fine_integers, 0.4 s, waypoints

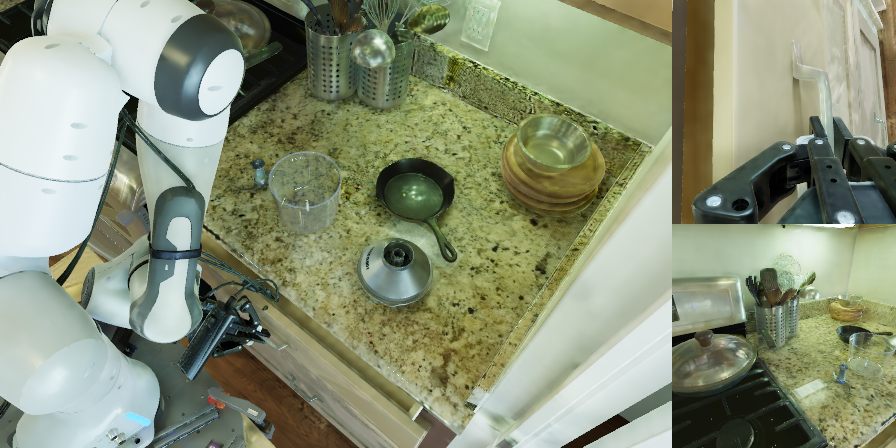R 254 -52 -108, 51 -47 -72, -81 1 -58, 11. Camera 60 -422 852, 42 38 -83, 67 -74 0
25411,-5202,-10798,-18291,21603,-11311,1109

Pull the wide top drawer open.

23426,-5038,-10675,-18519,22094,-10988,31
